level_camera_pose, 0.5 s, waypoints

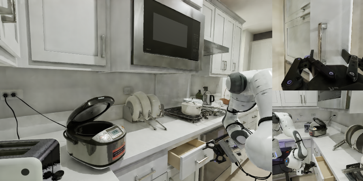R 525 552 929, -65 63 42, -40 -75 52, 79. Camera 431, 0 8 100, 100 -1 0
R631638482435563542460425552079

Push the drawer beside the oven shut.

R622639498435562543461424552079
